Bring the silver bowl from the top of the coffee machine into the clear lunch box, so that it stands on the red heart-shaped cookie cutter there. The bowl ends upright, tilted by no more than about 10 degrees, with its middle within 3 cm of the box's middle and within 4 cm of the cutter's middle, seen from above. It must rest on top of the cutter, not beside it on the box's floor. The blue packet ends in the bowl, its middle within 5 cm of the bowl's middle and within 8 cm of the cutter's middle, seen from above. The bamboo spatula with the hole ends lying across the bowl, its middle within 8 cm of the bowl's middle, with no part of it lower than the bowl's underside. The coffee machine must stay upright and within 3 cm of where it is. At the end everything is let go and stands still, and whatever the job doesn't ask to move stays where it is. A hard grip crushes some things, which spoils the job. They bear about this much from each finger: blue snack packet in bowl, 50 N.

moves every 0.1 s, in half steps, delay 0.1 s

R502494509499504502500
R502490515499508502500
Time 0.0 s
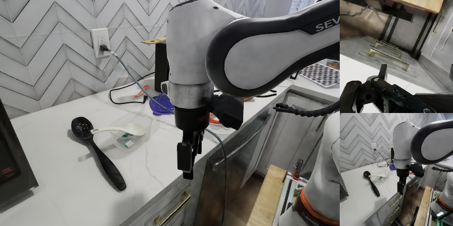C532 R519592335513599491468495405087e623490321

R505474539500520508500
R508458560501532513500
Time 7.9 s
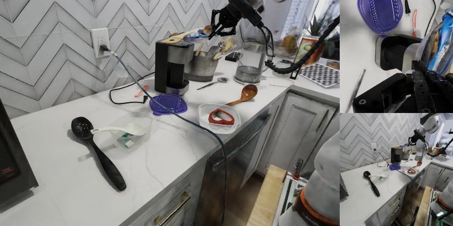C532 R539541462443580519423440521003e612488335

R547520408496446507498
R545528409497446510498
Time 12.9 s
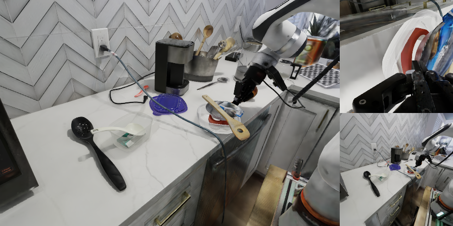C532 R566598424451579464433439457003e613488342

R491512508502502507498
R491508508502502507498
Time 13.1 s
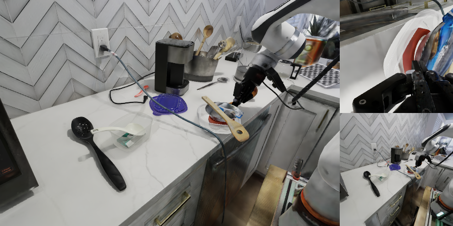C532 R566599424451579464433439457003e612488343

R491504508502502507498
R491504508502502507498
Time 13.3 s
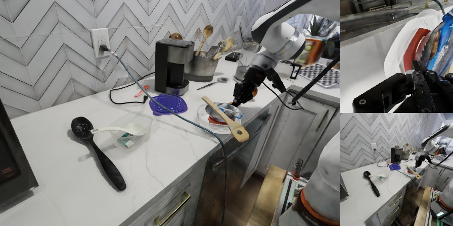C532 R566599424450579464434439457003e612488343

R494504507
R496504505
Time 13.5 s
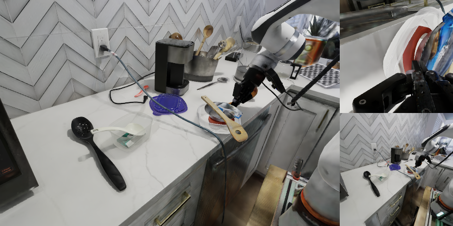C532 R565599425449579465434438457003e612488343

hold
hold
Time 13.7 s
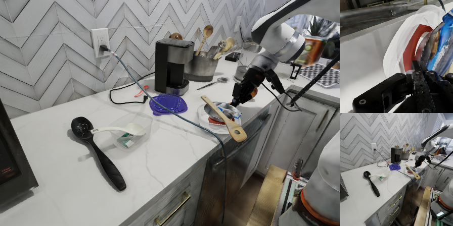C532 R565600425448578465435438457003e612488344

hold
hold
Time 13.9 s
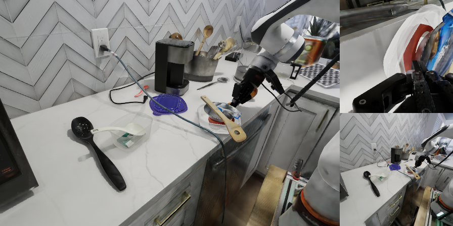C532 R565600425448578465435438457003e611488344

hold
R502496501500500500514
R502496501500500500510
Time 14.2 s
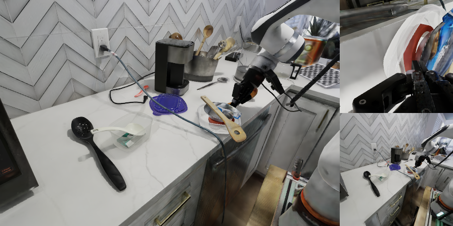C532 R565600425448578465435438457004e611488344

R509486505500500500507
R516476509
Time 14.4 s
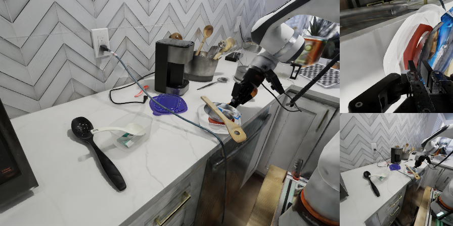C532 R565600425448578465435438457014e611488344

R530454517
R541438518
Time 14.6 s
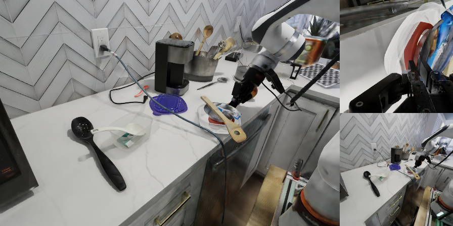C532 R565599426447578466435438457013e612488344

R555414512
R565400504
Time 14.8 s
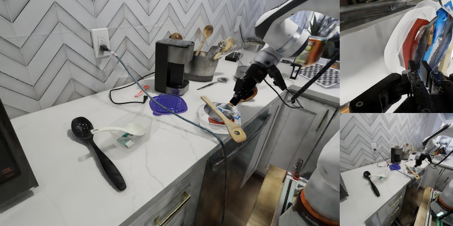C532 R567594429446577467436437457013e612488344

R574388496497496495500
R576382491496498493500
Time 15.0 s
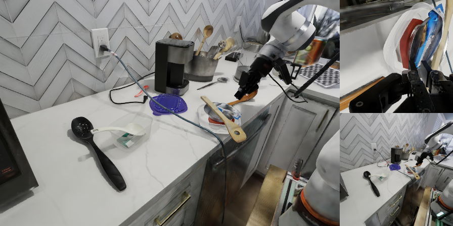C532 R571587430445577467437436456013e614488342

R564402487496498493540
R549426487496500493540
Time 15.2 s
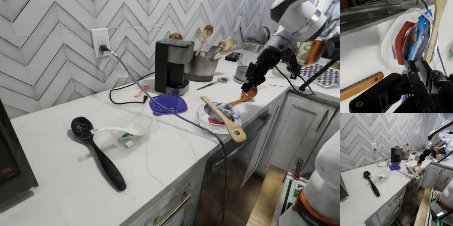C532 R576579430445577467437436456014e616488339

R533460487495500490540
R523484486495498490540
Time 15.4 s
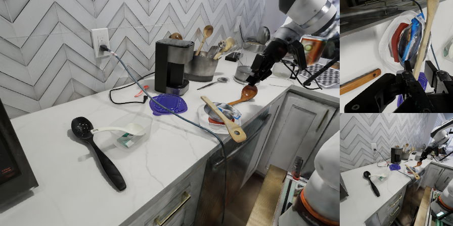C532 R579573430444577468437436456029e618488337

R517498486495498490540
R514502487495498490540
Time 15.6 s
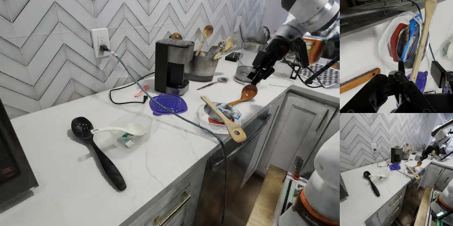C532 R579572430445577468437436456047e618488337

R514502487495498490536
R514502487495498490528
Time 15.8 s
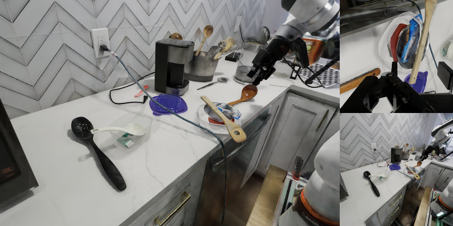C532 R580572430445577467437436456064e618488337

R510500493496500493519
R506498495497500495510
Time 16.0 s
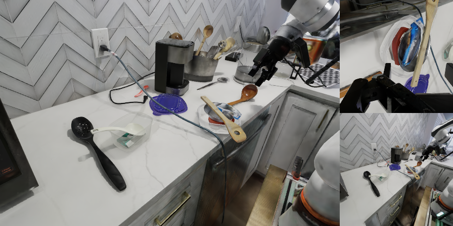C532 R581572429447578466436437456082e618488337

hold
hold
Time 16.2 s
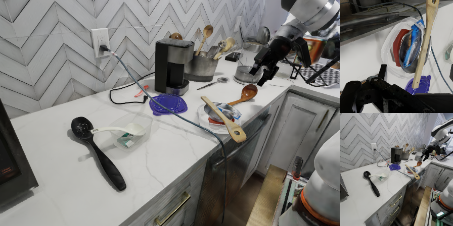C532 R581572429448578465435437457088e618488337

hold
hold
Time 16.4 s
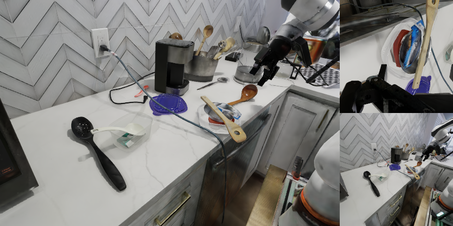C532 R581572429448578465435438457088e618488337

hold
hold
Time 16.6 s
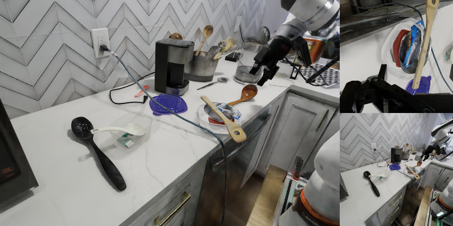C532 R581572429448578465435438457088e618488337

hold
hold
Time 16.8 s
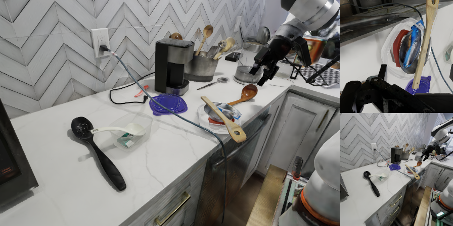C532 R581572429448578465435438457088e618488337

hold
hold
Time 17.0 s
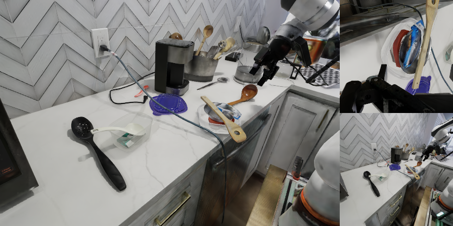C532 R581572429448578465435438457088e618488337

hold
hold
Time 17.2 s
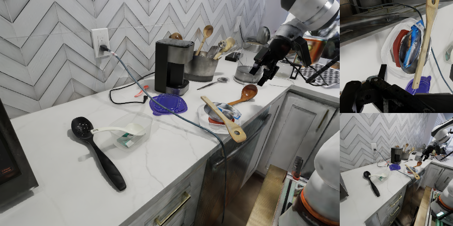C532 R581572429448578465435438457088e618488337

hold
hold
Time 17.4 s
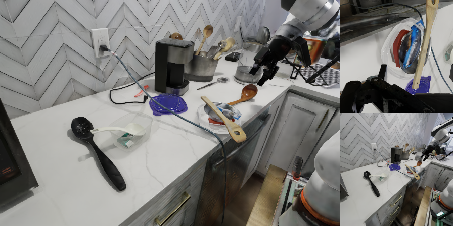C532 R581572429448578465435438457088e618488337

hold
hold
